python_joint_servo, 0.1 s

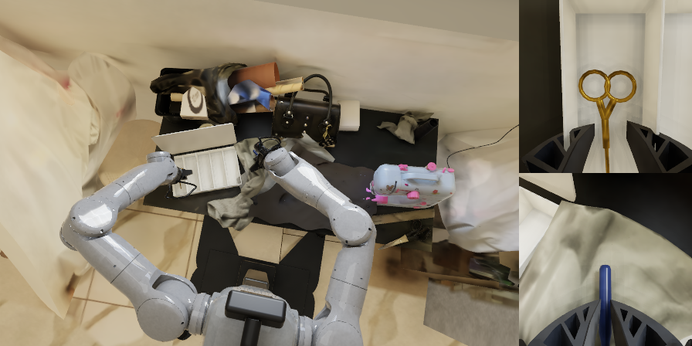R joints -3 -82 -29 -65 104 33 -5, 536 89 65, 32 39 -86, 77 -63 1, 8. L joints 154 33 -111 -90 -155 28 29, 390 404 20, 8 3 -100, 38 -92 0, 36. Camera 191 17 1248, 23 5 -97, 20 -98 0
right.servo_j([-0.053, -1.423, -0.500, -1.135, 1.822, 0.576, -0.085])
right.gripper.move(0.008)
left.servo_j([2.692, 0.582, -1.929, -1.579, -2.699, 0.488, 0.509])
left.gripper.move(0.036)

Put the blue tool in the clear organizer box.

right.servo_j([-0.010, -1.404, -0.481, -1.175, 1.845, 0.610, -0.098])
right.gripper.move(0.000)
left.servo_j([2.597, 0.550, -1.910, -1.622, -2.717, 0.529, 0.567])
